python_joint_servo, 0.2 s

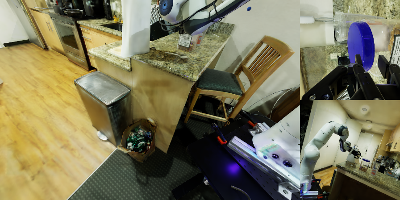R joints -7 21 31 -105 -88 99 31, 694 16 174, 49 -83 -29, -14 25 -96, 32. Camera 22 617 310, 65 -36 -67, -43 -90 7
arm.servo_j([-0.117, 0.361, 0.550, -1.833, -1.539, 1.724, 0.543])
arm.gripper.move(0.032)

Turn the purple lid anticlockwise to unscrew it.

arm.servo_j([-0.130, 0.361, 0.539, -1.829, -1.545, 1.756, 0.532])
